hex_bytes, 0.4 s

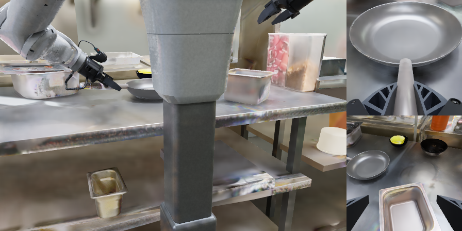R 327 -14 1034, -56 57 60, 75 3 66, 89. L -215 225 1098, 71 61 35, 44 0 -90, 22. Camera 575, 0 29 96, 100 0 0

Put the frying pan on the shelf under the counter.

8008008008008008000208807FF79E8067FE7FBFFF
